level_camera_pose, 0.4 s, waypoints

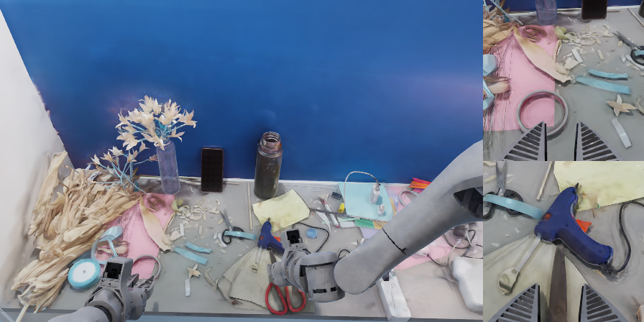R 137 844 497, -11 84 54, 98 0 20, 43. L -222 783 417, 7 71 70, 99 1 -11, 32. Camera 876, 2 66 75, 100 -3 0
R534711374489584554598500520043 L444696354507571570599501489032

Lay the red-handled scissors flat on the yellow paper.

R534714371488584553598500521044
